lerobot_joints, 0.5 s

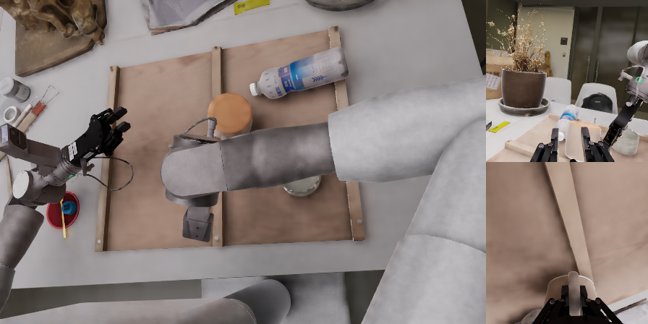R joints 69 33 -98 -120 -42 21 76, 340 -28 71, 39 12 -91, 29 92 24, 13. L joints 0 42 23 -81 -59 -23 -66, 393 141 164, 32 -91 26, -95 -30 13, 28. Camera 131 -218 706, 26 22 -94, -6 -97 -25
{"right_j1.pos": 69.1, "right_j2.pos": 33.3, "right_j3.pos": -98.3, "right_j4.pos": -120.1, "right_j5.pos": -42.4, "right_j6.pos": 21.1, "right_j7.pos": 75.5, "right_grip.pos": 18, "left_j1.pos": -0.4, "left_j2.pos": 42.2, "left_j3.pos": 23.5, "left_j4.pos": -80.8, "left_j5.pos": -59.4, "left_j6.pos": -22.8, "left_j7.pos": -66.4, "left_grip.pos": 40}

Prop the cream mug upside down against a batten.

{"right_j1.pos": 73.9, "right_j2.pos": 32.4, "right_j3.pos": -105.2, "right_j4.pos": -119.4, "right_j5.pos": -39.5, "right_j6.pos": 24.5, "right_j7.pos": 70.4, "right_grip.pos": 0, "left_j1.pos": -0.4, "left_j2.pos": 42.2, "left_j3.pos": 23.5, "left_j4.pos": -80.8, "left_j5.pos": -59.4, "left_j6.pos": -22.8, "left_j7.pos": -66.4, "left_grip.pos": 42}
